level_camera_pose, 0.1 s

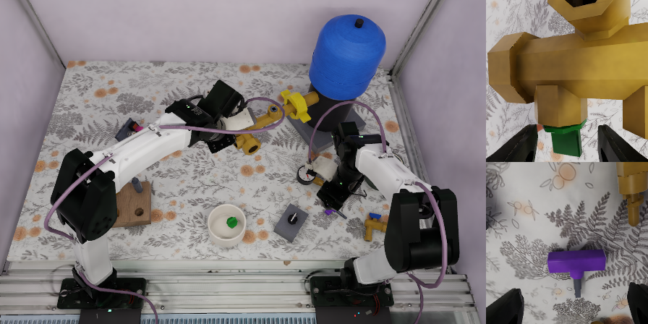R 281 887 400, 1 100 -1, 66 0 75, 66. L -23 789 537, 18 84 51, 45 39 -80, 41. Camera 956, 3 87 49, 100 -4 0
R570722350501600499566500575066 L494697384518584551545539420041

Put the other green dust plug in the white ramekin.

R570722350501600499566500575068 L493698384515584553545542421042
